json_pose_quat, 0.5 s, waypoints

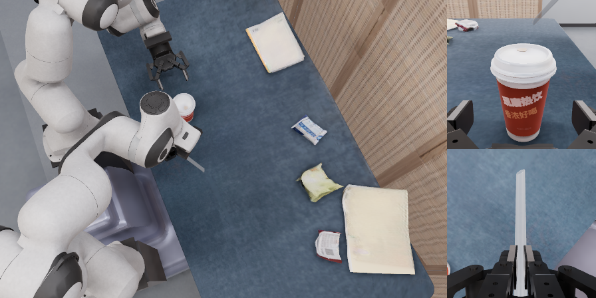R 299 10 207, 5 -5 -100, -76 -65 0, 6. L 361 281 107, 6 -96 -26, -100 -7 0, 85. Camera 297 -395 1414, 10 28 -95, 94 -34 0
{"right": {"position": [0.299, 0.010, 0.207], "rotation": [0.014, 0.909, -0.416, 0.034], "gripper": 0.006}, "left": {"position": [0.361, 0.281, 0.107], "rotation": [0.416, 0.579, -0.543, 0.445], "gripper": 0.085}}

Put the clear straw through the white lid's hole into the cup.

{"right": {"position": [0.354, 0.109, 0.286], "rotation": [-0.106, 0.887, -0.386, -0.230], "gripper": 0.000}, "left": {"rotation": [0.415, 0.579, -0.543, 0.444]}}
